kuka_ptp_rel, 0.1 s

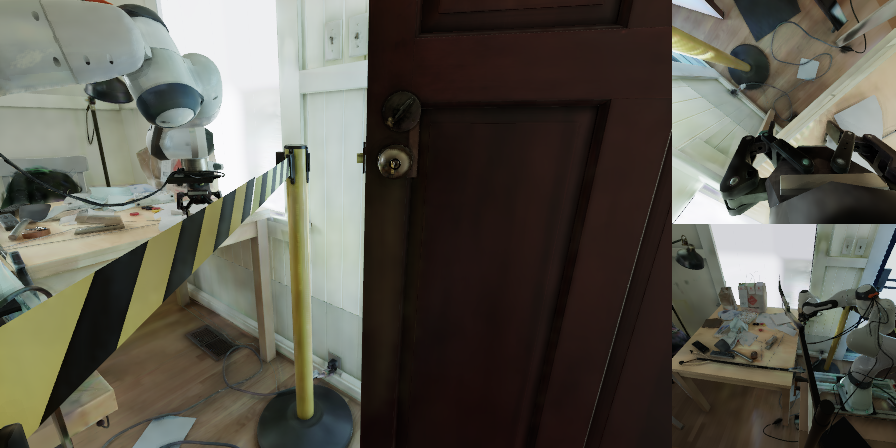R joints -20 77 63 -89 -76 114 22, 594 317 17, -1 -2 -100, -68 74 -1, 88. Camera -12 -705 325, 77 57 -28, 59 -81 -1

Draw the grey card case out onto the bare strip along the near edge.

PTP_REL {A1 0.16, A2 0.14, A3 -0.24, A4 0.16, A5 -0.05, A6 0.20, A7 -0.01}
